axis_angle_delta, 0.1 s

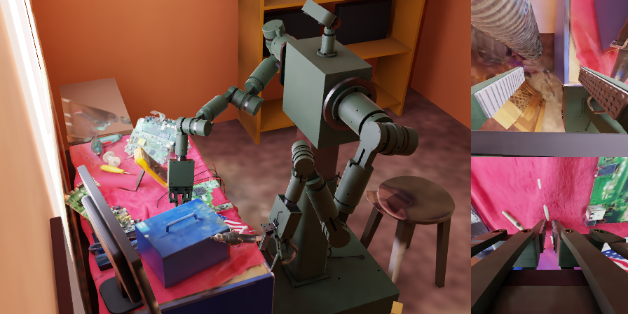R 564 23 21, 18 33 -93, -98 13 -14, 10. L 394 440 132, 29 1 -96, 0 -100 -1, 85. Camera 879 1468 1289, -29 -77 -56, -94 35 0

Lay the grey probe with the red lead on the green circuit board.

right position: 0.0 0.0 0.1; gripper: 0.0
